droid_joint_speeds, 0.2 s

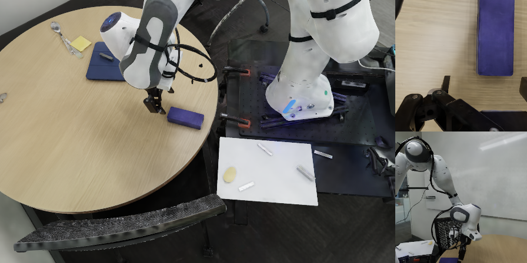R joints 25 25 -20 -136 20 139 -1, 404 34 57, -33 5 -94, 21 98 -3, 85. Camera 268 542 848, 3 -45 -89, -100 -7 0

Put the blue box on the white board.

[0.04, -0.06, 0.05, -0.13, 0.00, 0.08, 0.03, 0.04]
